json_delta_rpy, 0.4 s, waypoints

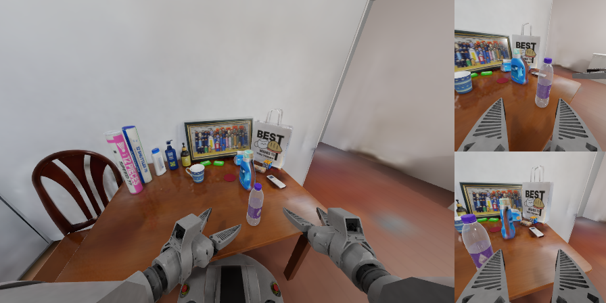R 207 -268 167, 92 -2 -39, -2 -100 1, 119. L 179 33 161, 77 -54 -33, -56 -83 6, 119. Base. Camera -123 24 592, 89 -1 -46, -1 -100 1

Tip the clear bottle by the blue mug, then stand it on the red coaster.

{"right": {"position": {"x": 0.0, "y": 0.0, "z": 0.1}}, "left": {"position": {"x": 13.5, "y": -61.2, "z": -9.2}, "rotation": {"roll": 2.0, "pitch": -1.1, "yaw": -7.5}}}
